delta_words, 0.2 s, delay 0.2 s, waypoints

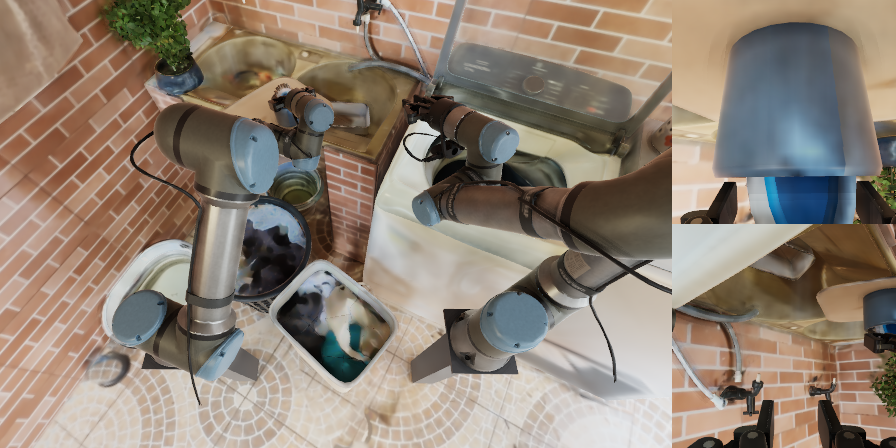R 189 649 729, -43 39 81, -88 -2 -47, 32. L -179 792 927, -42 47 78, -88 -1 -47, 79. Camera 1699, -1 87 49, 100 2 0

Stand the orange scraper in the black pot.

R up 1 tipaway 0 L right 10 up 21 near 20 tipaway 1 open 1
